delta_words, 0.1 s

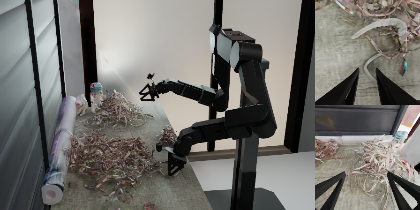R -88 680 2013, -92 37 -9, -11 -1 99, 99. L 56 816 1412, -38 92 0, -4 -1 100, 39. Camera 848, 0 34 94, 100 0 0

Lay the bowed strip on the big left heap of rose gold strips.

L left 1 down 8 near 4 tipaway 0 open 1
